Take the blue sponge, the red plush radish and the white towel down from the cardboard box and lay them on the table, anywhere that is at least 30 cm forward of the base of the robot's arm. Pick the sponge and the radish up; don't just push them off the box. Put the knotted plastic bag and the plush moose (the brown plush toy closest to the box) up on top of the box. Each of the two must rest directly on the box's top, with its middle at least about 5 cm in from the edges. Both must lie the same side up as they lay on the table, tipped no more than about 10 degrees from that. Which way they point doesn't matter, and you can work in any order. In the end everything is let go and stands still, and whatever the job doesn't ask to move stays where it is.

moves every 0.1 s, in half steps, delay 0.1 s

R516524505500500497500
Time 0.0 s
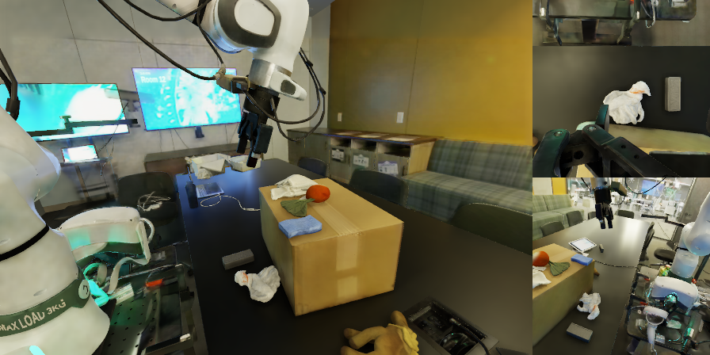C518 R484535378462592504465482592085e405440327

R532546511499500494500
R549568516497502487500
R556580517495502483500
R559584517495502481500
R559580517494502479500
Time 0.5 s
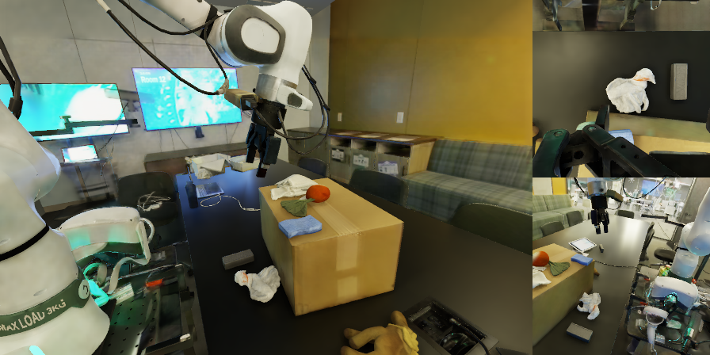C518 R491546380468595505465484592085e409441329

R559578517493502477500
R559576517493504477500
R556576517493504477500
R556576517493506477500
R559576517493506477500
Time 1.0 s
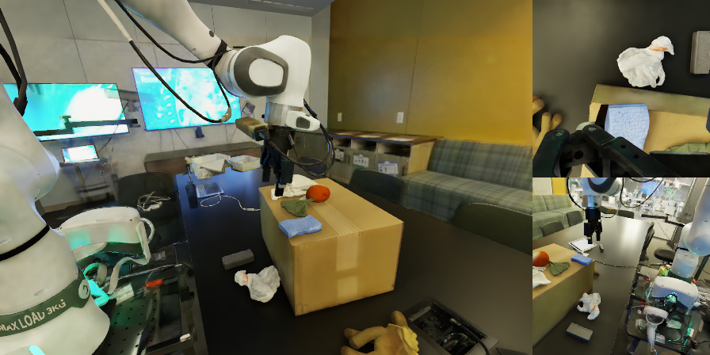C518 R502560384482598503465490593085e417443333

R559576517493506477500
R556572517495506478500
R549564516495504481500
R543552514495504483500
R530534511496504489500
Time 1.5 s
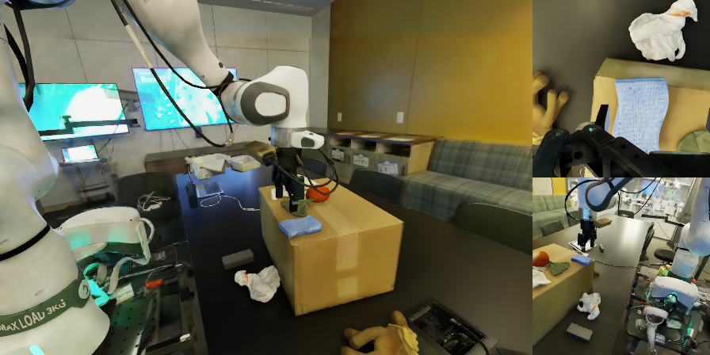C518 R511574386494600501466497594085e424446337

R526526509496504492500
R525520507498502493500
R526518509498502493500
R526516509498502493500
R526516509498502493500
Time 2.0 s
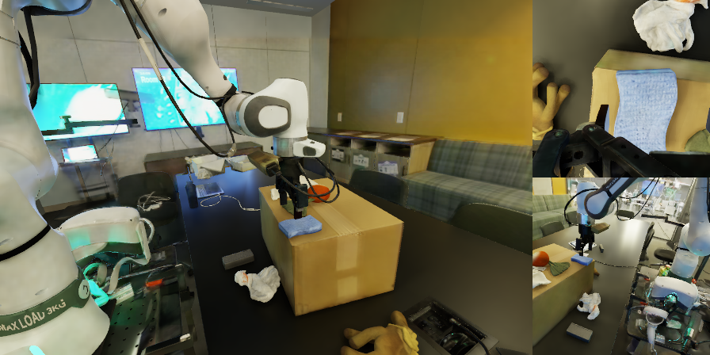C518 R513578387497600501466498594085e427448339

R526516509497502495500
R526516509497502495500
R526516509
R522510508
R519506505
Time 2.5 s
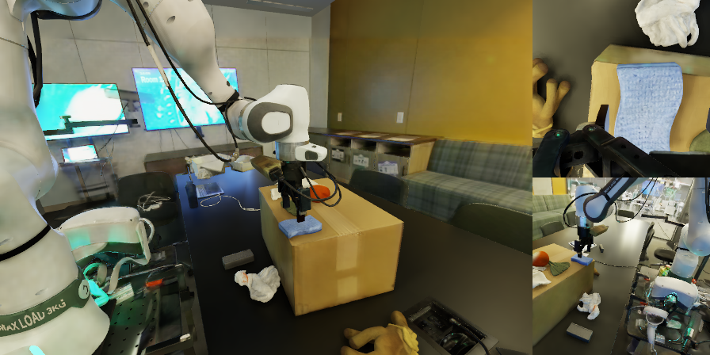C518 R515581388498600500466499594085e430449341

R516502505
R516498505
R515498504
R512498504
R509500502
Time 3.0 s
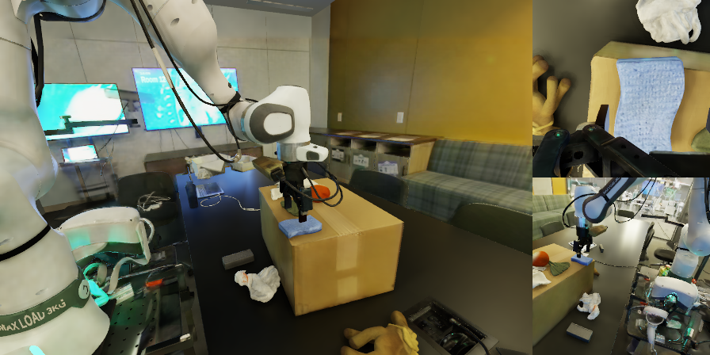C518 R517581388499600499467500594085e431449341

R504502501
hold
hold
hold
hold
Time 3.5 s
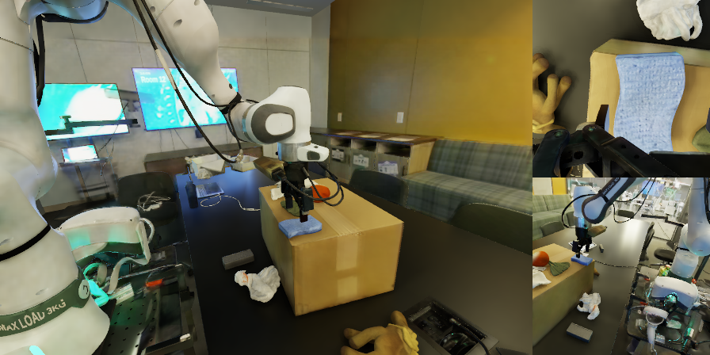C518 R517582389500600499467501595085e432450342

hold
R510510498500504500500
R520522498500508500500
R520534498500506500500
R516542500
R509542502
R503536503
R503528503
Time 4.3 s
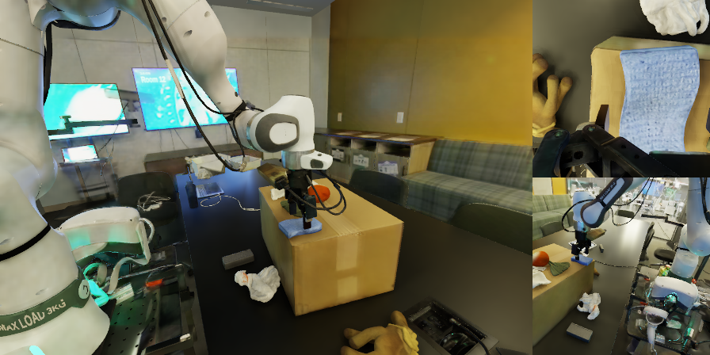C518 R520588388500600499470501595085e435452343

R502522501
R502514501
R502512501
R502514501
R502514501
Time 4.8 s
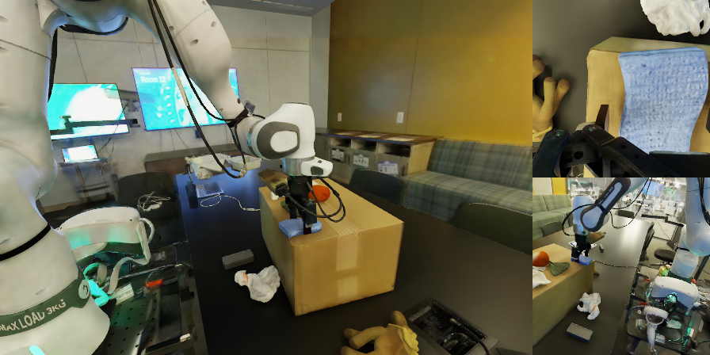C518 R520591388500600499470501595085e437454345

R502512501
R502508501
hold
hold
hold
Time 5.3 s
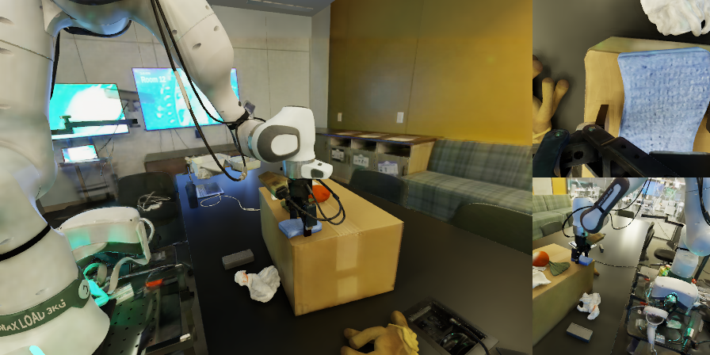C518 R520593388500600499470501595085e438455345

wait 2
R498500499500500500460
R498500499500500500460
R500500500500500500460
R498500499500500500460
R497504497502500501460
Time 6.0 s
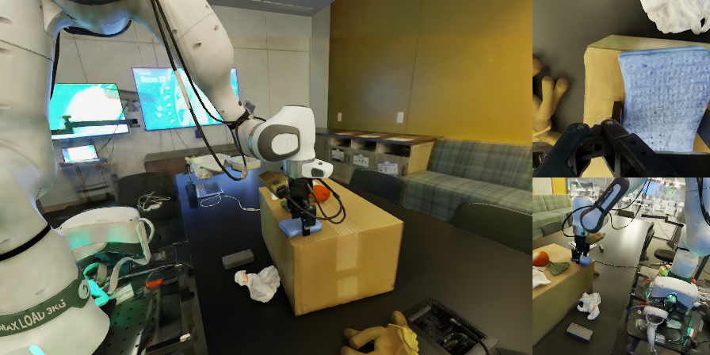C518 R521592389500600499470501595059e438455345

R494506495500500503460
R494506495502500501460
R494506495502500501460
R494506495
R494506495
R494504495
R494504495
R496478489
R500450482
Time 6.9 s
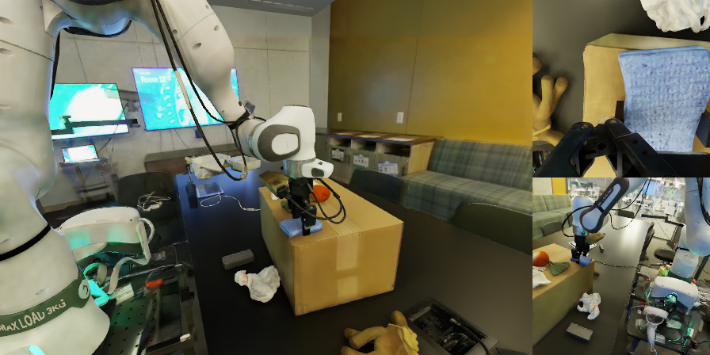C518 R521592389500600500470500595059e438454344

R510442456
R519438433
R527444419
R528456415
R528468417
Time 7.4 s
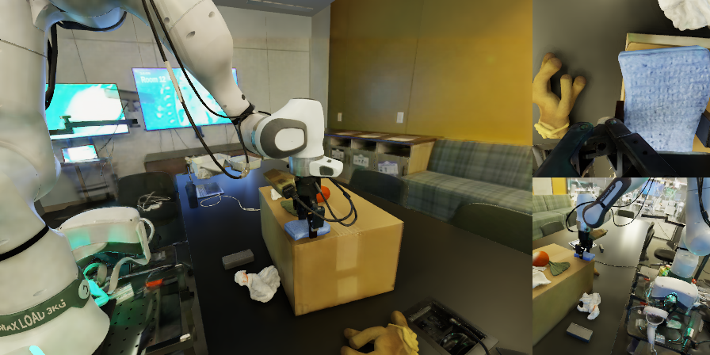C518 R525588377500600499472501596059e438453341

R527478422
R528488425
R531494427
R534508432
R539520436
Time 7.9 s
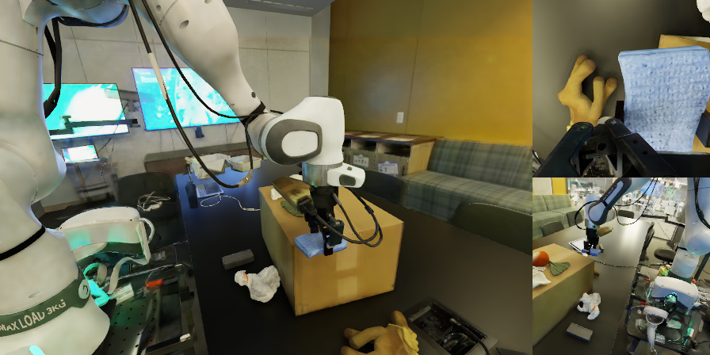C518 R530590359499600499472501596059e440453336

R544534443
R548542447
R553548450
R556550453
R559552455
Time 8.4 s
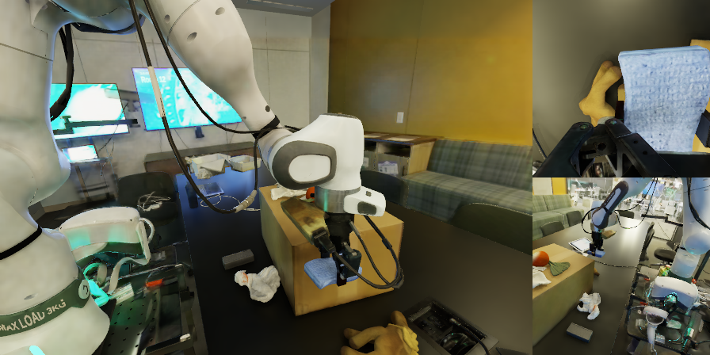C518 R533600346498600499472500596059e446458334

R559554455
R562554455
R562556455501496496490
R563556454501496496490
R563556454501496496490
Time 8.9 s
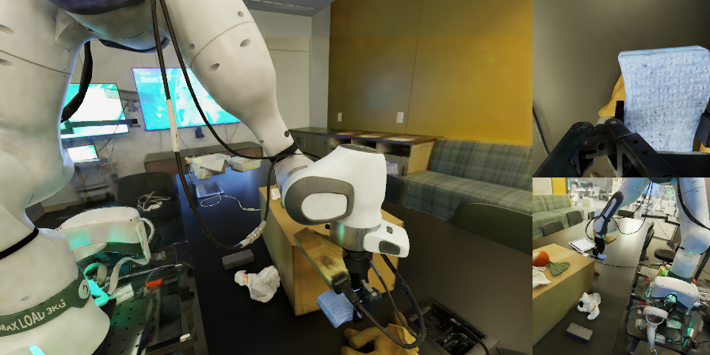C518 R538613335498600499472501596059e456466331

R563556454503494497490
R565556452503494497490
R566556453503494497490
R567558456502496494490
R567558459502496494490
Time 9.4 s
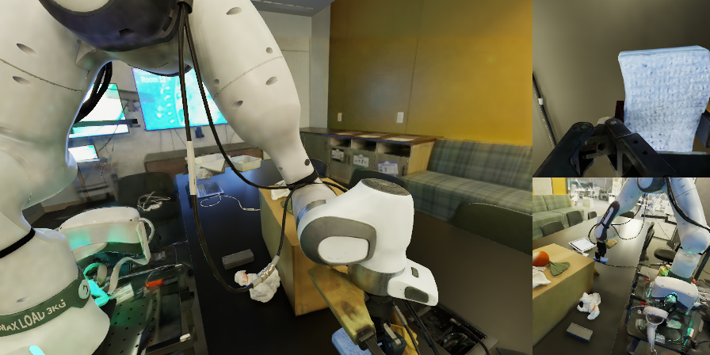C518 R543626323497600498472501596059e465476327

R567560459504494495490
R567560459504494495490
R570560459504494495490
R571562460504496495490
R570562461505496494490
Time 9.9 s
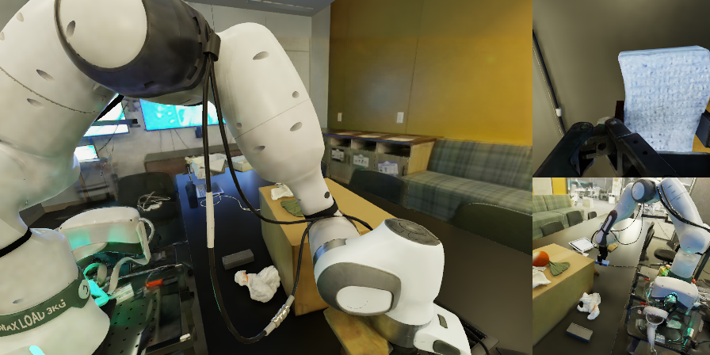C518 R548639312497600498472501596059e471488323

R562542478505496494490
R558540485505496494490
R556536491505494494490
R555532493505494494490
R550520499504494495490
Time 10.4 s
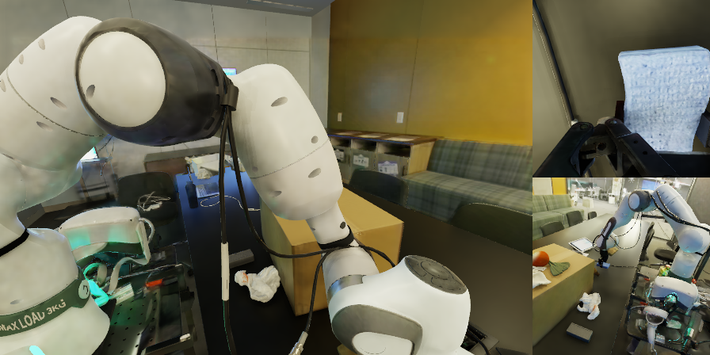C518 R552650306497600498472501596059e475499319

R547518502504496495490
R543514507504496495490
R541514510504496495490
R538510510504496495490
R538508510504496495490
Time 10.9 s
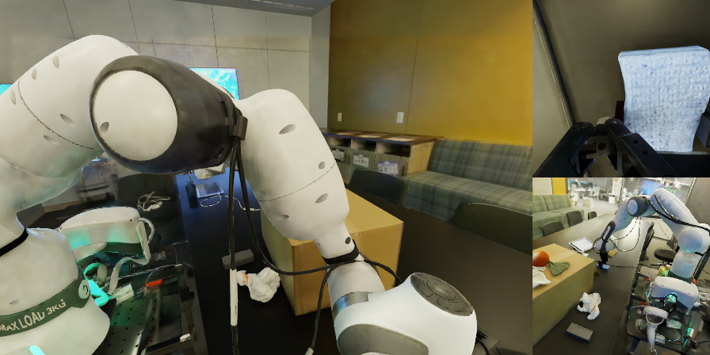C518 R553656304497600498472501596059e477505318

R536506509504496495490
R536506509504496495490
R536504509504496495490
R535504511504496495490
R500500500500500500490
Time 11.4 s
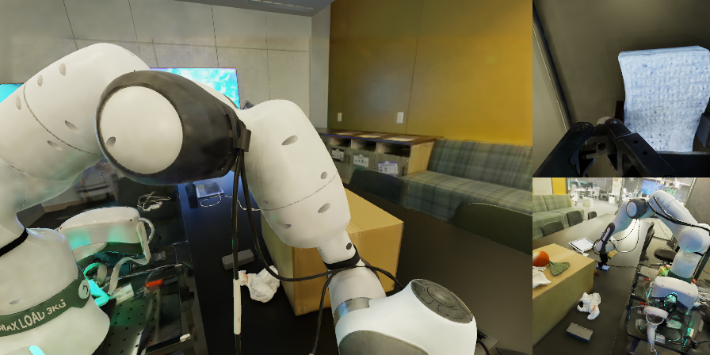C518 R554657304497600498472501596059e477507318

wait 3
R500500500500500500526
R500500500500500500526
R500500500500500500526
R504496501500500500520
R513462506500500497511
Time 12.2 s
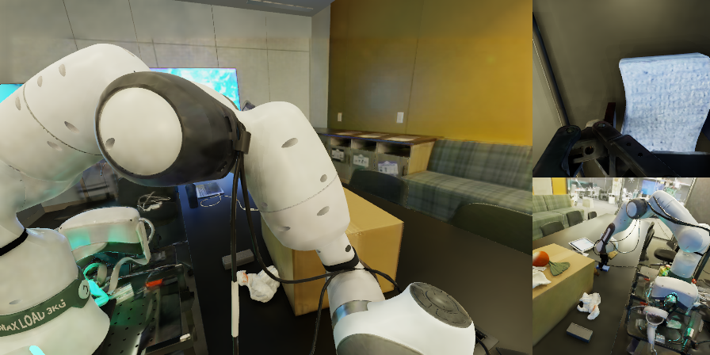C518 R552659304496600498472501596082e477507318

R519430508
R525410526501500496500
R527398545502502494500
R526406570502502494500
R525418587504504495500
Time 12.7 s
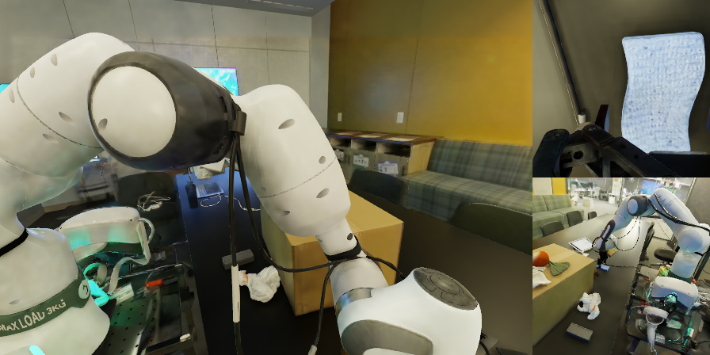C518 R558649306501600498472502596085e476502320

R524436597504506495500
R526448598504506495500
R528456595504506495500
R532460593504506495500
R528466567503506497500
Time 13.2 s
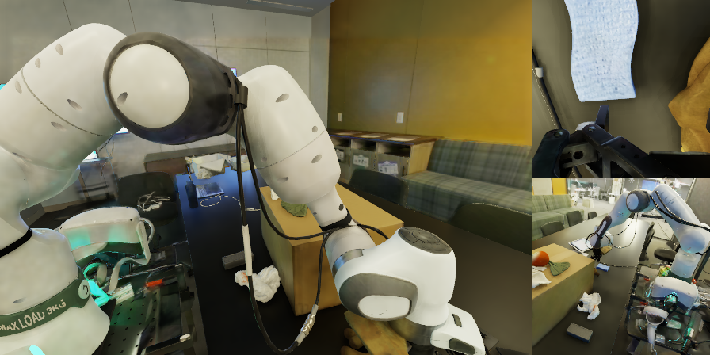C518 R562643323504600500474501597085e475498326

R532470562501506496500
R531472556503506497500
R531474556503506497500
R526478544
R524480540
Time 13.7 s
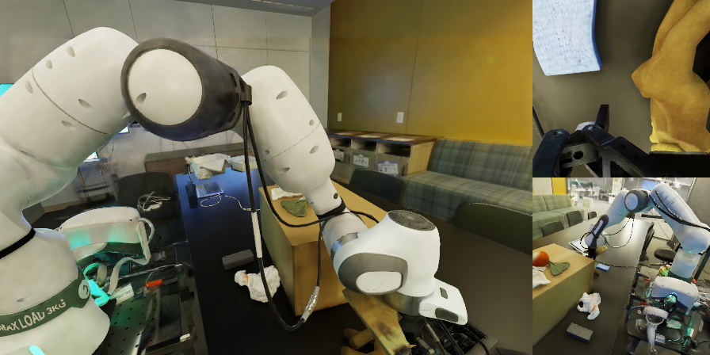C518 R566640333507600501476501597085e475498330

R524484537
R522484536
R522488533500502500500
R520490532
R520492529
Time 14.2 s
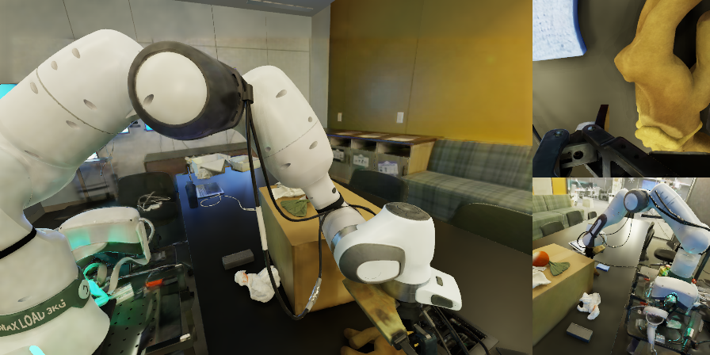C518 R568639338508600502476500597085e475498333

R520492529
R521490528
R518490522
R516492515
R514492511
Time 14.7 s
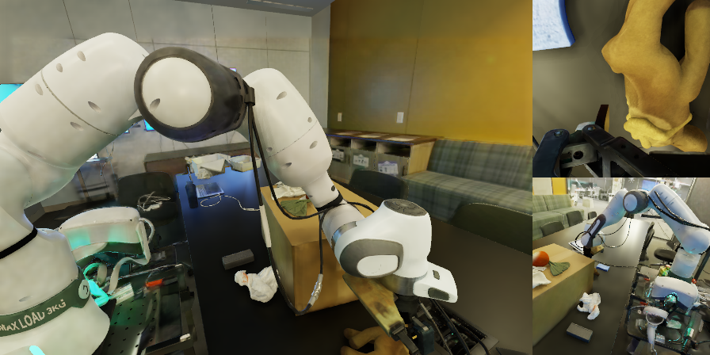C518 R570639341509600502476500597085e475499334

R511492509
R511492509
R511492509
R509492508
R508496506
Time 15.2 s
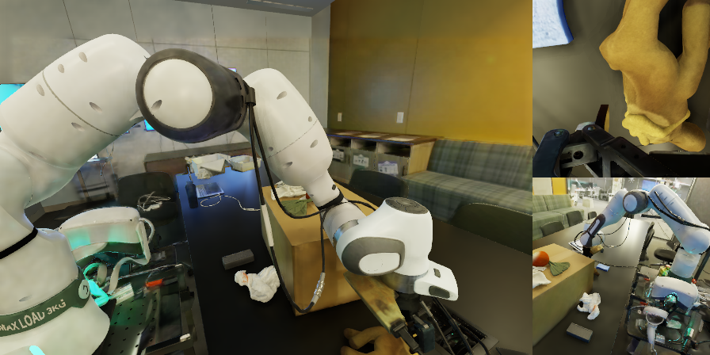C518 R570638342508600502477500597085e475499334

R503500503
hold
hold
hold
hold
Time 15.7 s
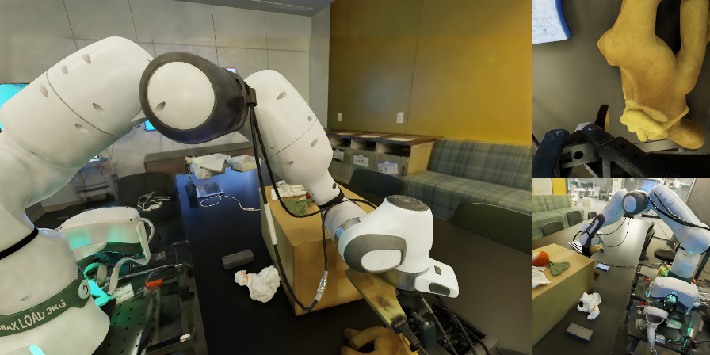C518 R571638342508600501477501597085e475501335

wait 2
R503514505501500498500
R506528512
R508550512
R511560512
R512556510
R514550509
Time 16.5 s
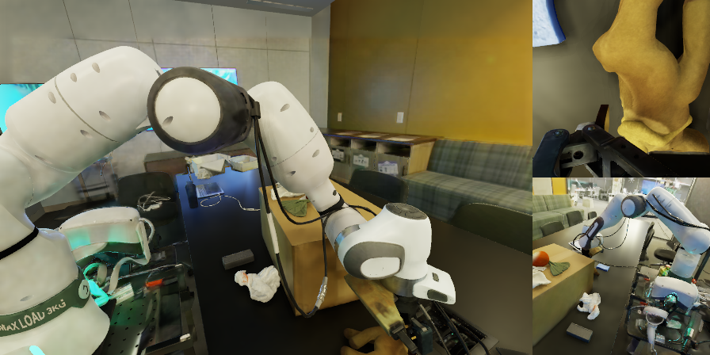C518 R571645343506600501477501597085e476505336

R515542507504502495500
R518534507502502494500
R516530505502500494500
R515526507502500494500
R513522506
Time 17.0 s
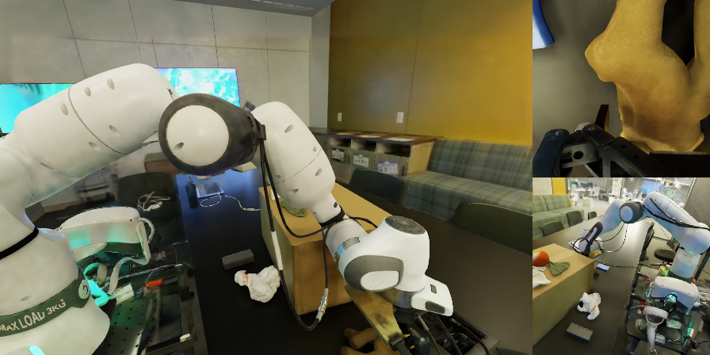C518 R571651343507600501477501597085e477511336

R512522504
R512522504
R512520504
R512514504
R511510506
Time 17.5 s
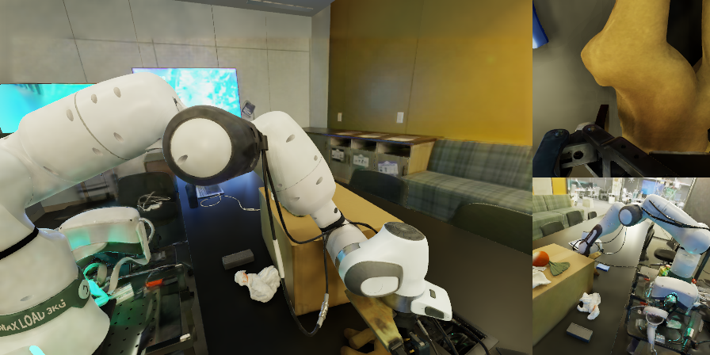C518 R572654343507600501477501597085e477515336

R509504505
R509502505
R509502505
R509502505
R506502505
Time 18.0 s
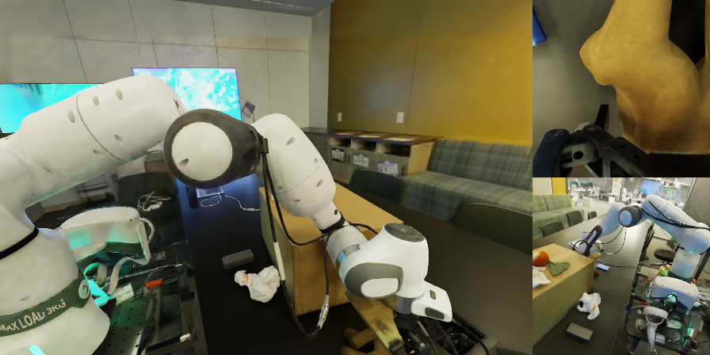C518 R573655343508600501477501597085e477515336

R503502503
hold
hold
hold
hold
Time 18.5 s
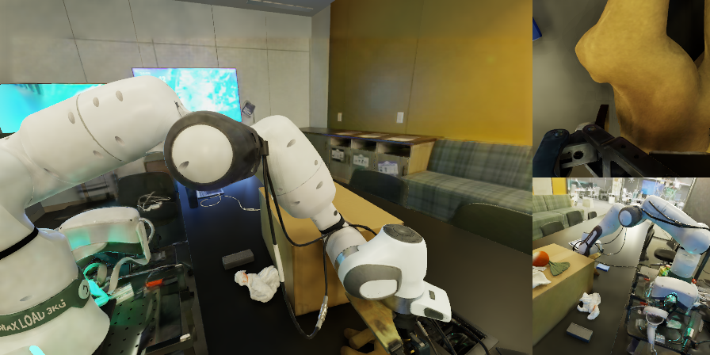C518 R573655344509600502478500597085e477516336

hold
hold
hold
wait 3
R500500500500500500460
R498500499500500500460
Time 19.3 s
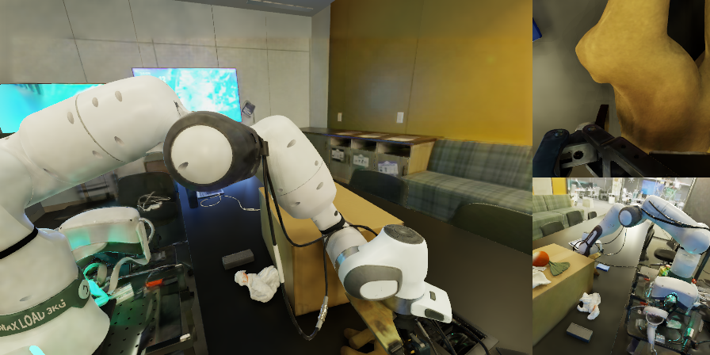C518 R573655344509600502478500597082e477516335

R500500500500500500460
R498502499499500502460
R494502498499500502460
R494502498499500502460
R494502498499500502460
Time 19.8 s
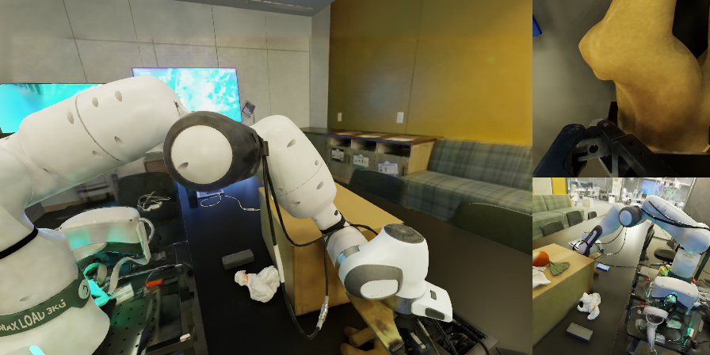C518 R574655344509600502478500597069e477515335

R494502498
R496502499
R496502499
R496502499
R493474499
R491446498
R490418502
R492392507
R493376512
R489370517
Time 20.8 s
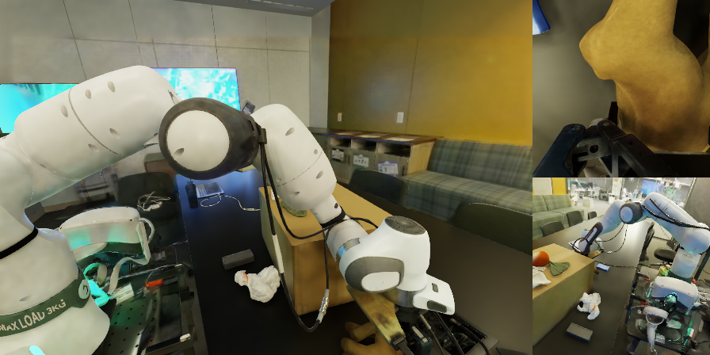C518 R574646344510599502477500597068e476509336

R486372520
R485378519
R485380516
R483382515
R486382514
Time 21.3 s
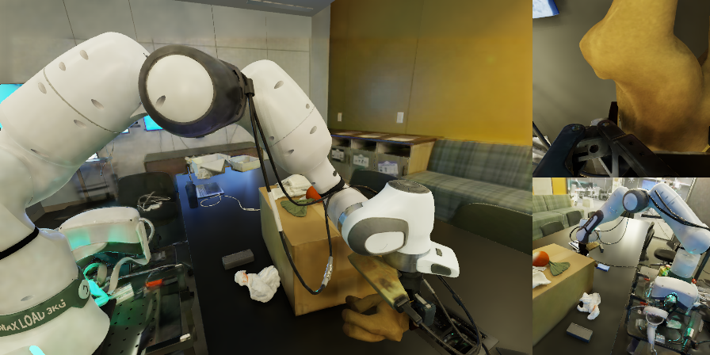C518 R575628349509600503477499597068e473495337

R486382514
R487382516
R487382516499500502490
R486384517
R488384518
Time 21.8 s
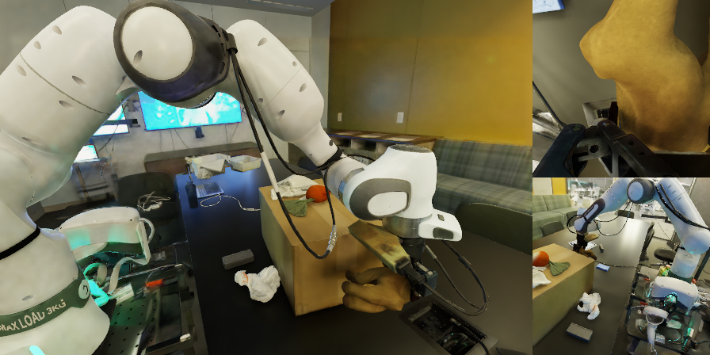C518 R575610352509600503476499597068e468485338

R488386521497498500490
R487386526497496500490
R487392536500494500490
R485396544500494500490
R483406556500494500490
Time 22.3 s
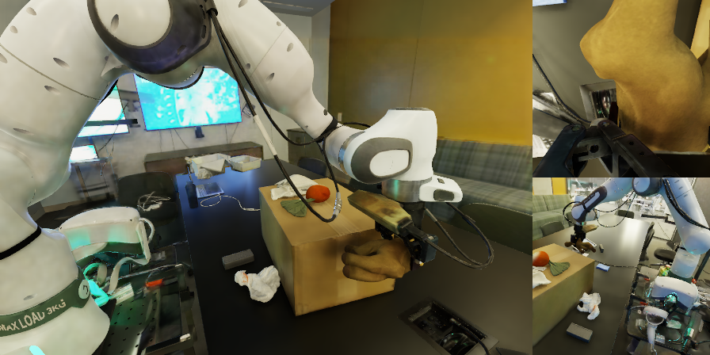C518 R575593357509600503472499596068e463477339

R481414567500492500490
R481428577500492500490
R482438586500492500490
R485450591500494500490
R488458594500494500490
